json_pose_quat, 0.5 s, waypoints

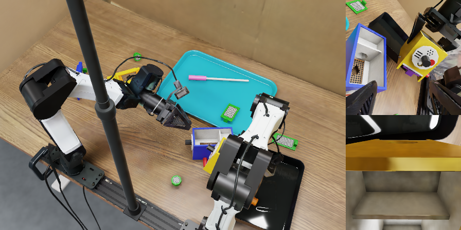R 221 -204 142, -25 23 -94, -97 -9 24, 70. L 255 -24 171, 4 -95 -31, -62 -27 74, 59. Camera -259 -285 1067, 48 29 -83, 51 -86 -1
{"right": {"position": [0.221, -0.204, 0.142], "rotation": [0.003, 0.719, -0.673, -0.173], "gripper": 0.070}, "left": {"position": [0.255, -0.024, 0.171], "rotation": [0.549, 0.768, -0.255, 0.210], "gripper": 0.059}}

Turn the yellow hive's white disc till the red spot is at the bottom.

{"right": {"rotation": [0.003, 0.720, -0.673, -0.172], "gripper": 0.029}, "left": {"position": [0.210, -0.050, 0.191], "rotation": [0.584, 0.768, -0.198, 0.173], "gripper": 0.060}}
